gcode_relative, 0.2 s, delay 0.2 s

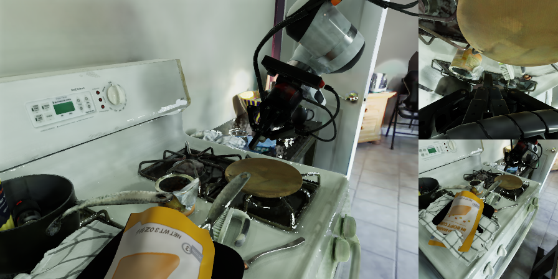R 574 -48 122, 26 68 -69, -96 11 -25, 0. Camera 350 533 373, 47 -80 -36, -86 -51 0

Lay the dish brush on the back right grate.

G91 G1 X-17.7 Y25.4 Z-12.1 A-1.0 B2.3 C2.6 S15.0
